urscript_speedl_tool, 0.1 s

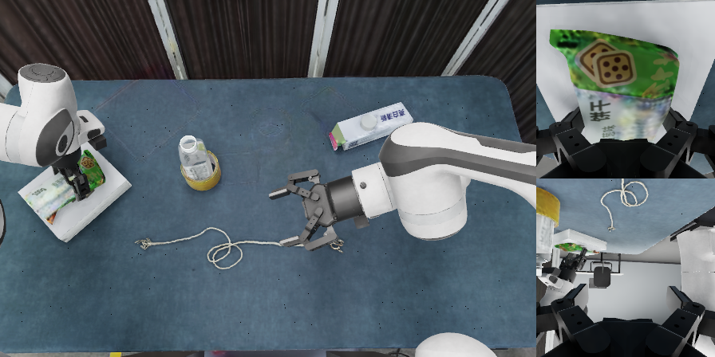R 18 685 191, -92 33 -20, 21 0 -98, 85. L -476 831 317, -26 92 -29, 72 -1 -70, 85. Camera 883, 0 93 37, 100 0 0

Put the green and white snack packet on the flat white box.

speedl(in_tool([0.000, 0.000, 0.000, 0.00, 0.00, 0.00]), a=5) # right
rq_move(1) # right
speedl(in_tool([-0.002, -0.001, -0.032, 0.00, 0.00, 0.00]), a=5) # left
rq_move(0) # left
